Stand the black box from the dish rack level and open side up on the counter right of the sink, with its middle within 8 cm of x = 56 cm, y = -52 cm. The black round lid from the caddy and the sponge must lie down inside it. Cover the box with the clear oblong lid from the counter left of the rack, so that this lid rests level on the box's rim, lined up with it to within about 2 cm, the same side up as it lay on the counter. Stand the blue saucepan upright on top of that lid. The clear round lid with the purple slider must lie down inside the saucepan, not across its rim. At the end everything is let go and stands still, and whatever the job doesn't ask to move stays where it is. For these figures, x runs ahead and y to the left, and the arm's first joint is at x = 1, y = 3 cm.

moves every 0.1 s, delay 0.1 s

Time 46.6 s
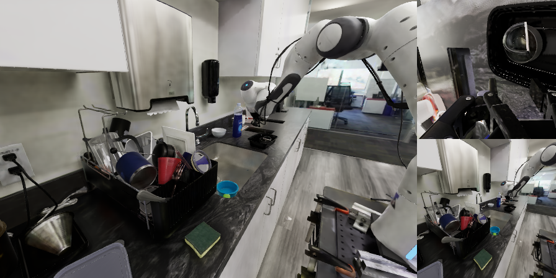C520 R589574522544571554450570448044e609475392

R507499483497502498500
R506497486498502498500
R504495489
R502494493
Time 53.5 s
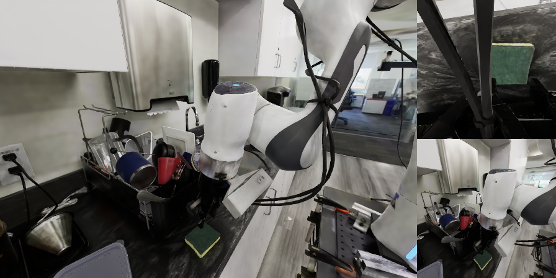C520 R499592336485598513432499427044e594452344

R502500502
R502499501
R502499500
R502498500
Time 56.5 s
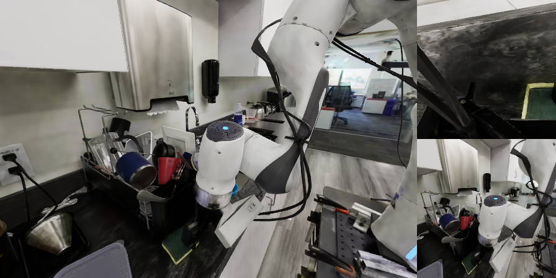C520 R497611339488598515430502429088e580463348

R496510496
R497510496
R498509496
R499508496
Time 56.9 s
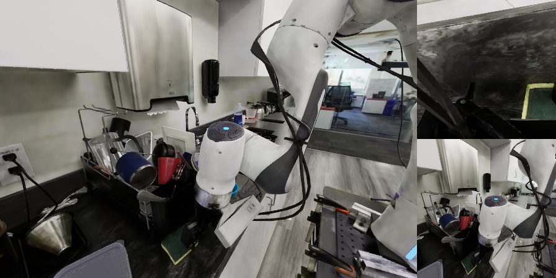C520 R497612339486598514430501428088e580463348

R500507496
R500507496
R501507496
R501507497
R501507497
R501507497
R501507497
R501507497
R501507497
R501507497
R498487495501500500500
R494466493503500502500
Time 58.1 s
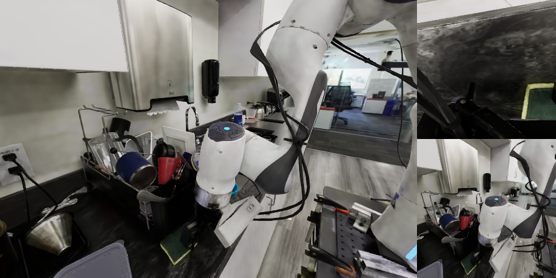C520 R496612339485598514430500428088e580463348

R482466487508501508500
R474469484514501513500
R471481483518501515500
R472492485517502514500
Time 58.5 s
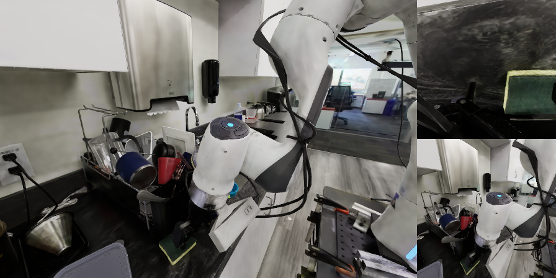C520 R490606334476595519431498427088e580462344

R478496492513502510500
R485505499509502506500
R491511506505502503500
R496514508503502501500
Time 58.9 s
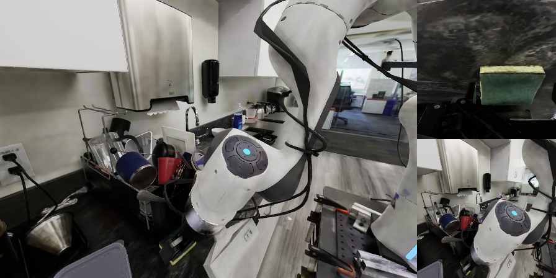C520 R484606329467589530431499427088e577463335

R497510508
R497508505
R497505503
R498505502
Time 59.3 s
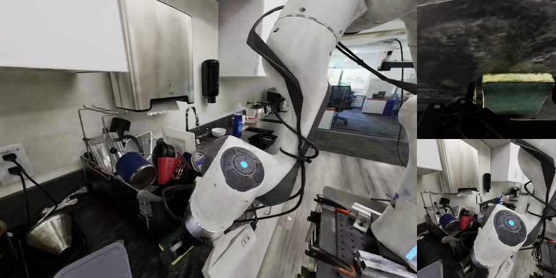C520 R484611331467589531430499428088e574466335

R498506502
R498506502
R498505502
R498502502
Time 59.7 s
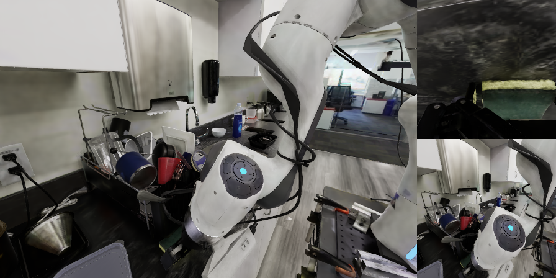C520 R484613331467589531430500428088e573467335

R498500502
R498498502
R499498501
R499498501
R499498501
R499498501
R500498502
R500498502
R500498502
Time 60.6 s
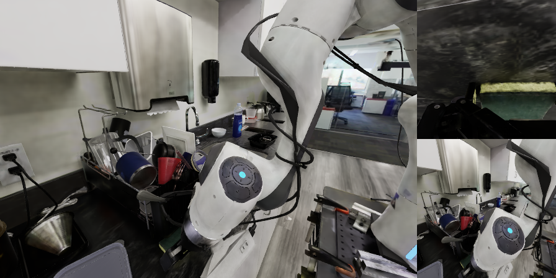C520 R483614331467589532430500428088e572468335

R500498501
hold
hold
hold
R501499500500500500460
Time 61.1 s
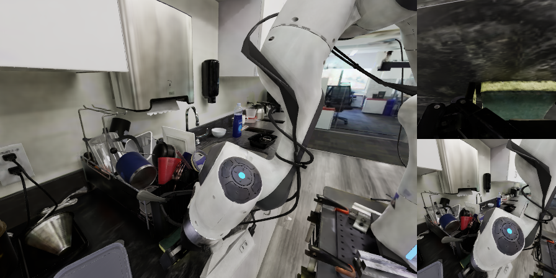C520 R483614331467589533430500429088e572468335

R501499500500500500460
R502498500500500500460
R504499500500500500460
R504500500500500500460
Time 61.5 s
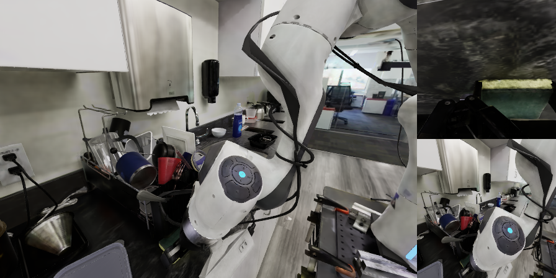C520 R482613331466588533430500428075e572468335

R504500500500500500460
R504500500
R504500501
R504500501
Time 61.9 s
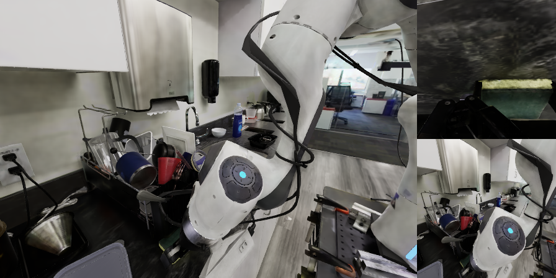C520 R482613331466588533430500428075e572468335

R505500501
R505500501
R504499501
R510479502500501499490
R515458504500502499490
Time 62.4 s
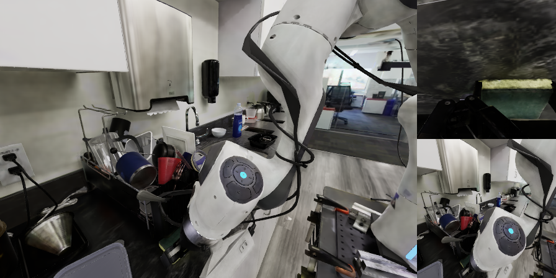C520 R483613331466588533430500428075e573467335

R526454512500504499490
R534456520500505499490
R541466525500506499490
R545475528500507498490
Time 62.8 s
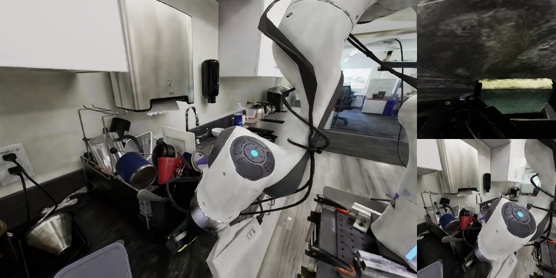C520 R488604334467588534427499431075e580461335

R543475531500508499490
R541474531500509501490
R540474532499510502490
R540475531499510502490
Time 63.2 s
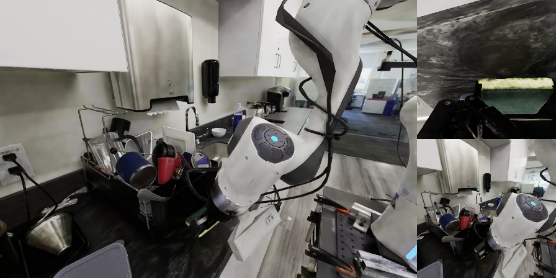C520 R501601342472588537422502437075e588454336

R540479529499509501490
R541482527498508501490
R541483525498508501490
R539484525498508501490
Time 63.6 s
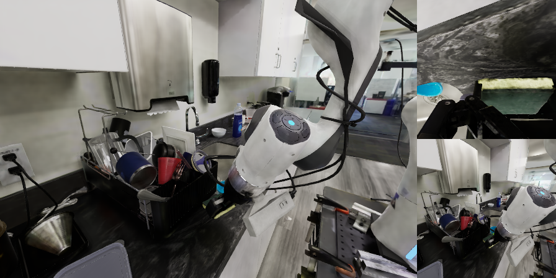C520 R513597352476588541416502445075e597449337

R538483524497507502490
R538483524497507502490
R537483524497507502490
R537483524498507502490
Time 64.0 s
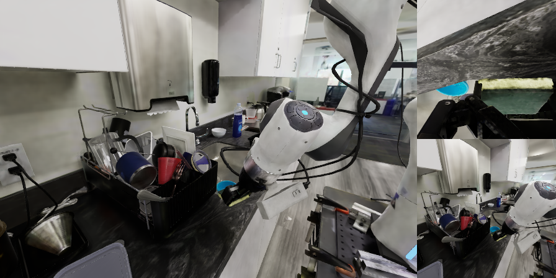C520 R525594361480588543412503453075e606445337

R537484524498507503490
R534484522498506503490
R524487516497504503490
R520487513497503503490
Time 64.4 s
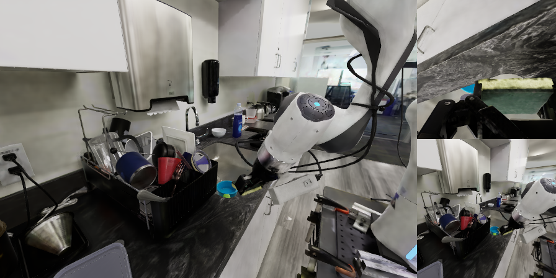C520 R537591369483588545408503461075e614443336

R515488511498503502490
R513489510498502502490
R511490509
R509491509498500501490
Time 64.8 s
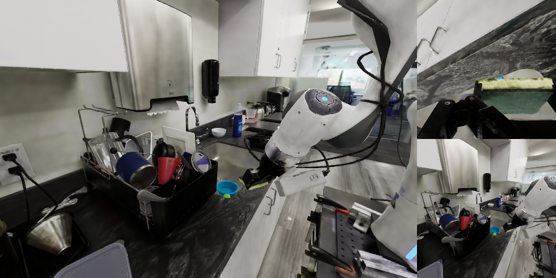C520 R543589372485588546406502466075e620441335

R507492507
R505492507498499501490
R504493506
R503493506498499501490
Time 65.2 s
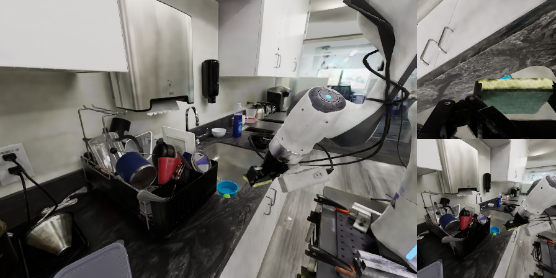C520 R546588374486588546405502469075e623441335

R502493506
R500493505498498501490
R498494503498497501490
R496494502498497501490
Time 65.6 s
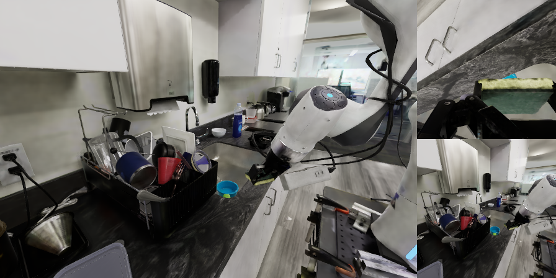C520 R548588376487588546405501470075e625441334

R495495501498497501490
R495495501498497501490
R495495501498497501490
R496496501498497500490
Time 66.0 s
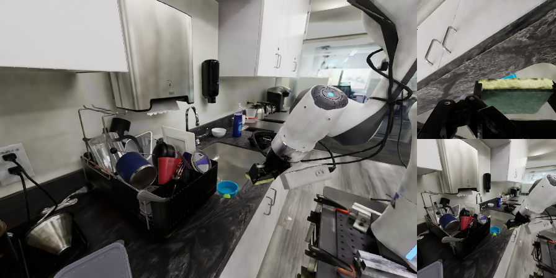C520 R548587376486588546405501470075e625441334

R497497501
R498498500
R499500499
hold
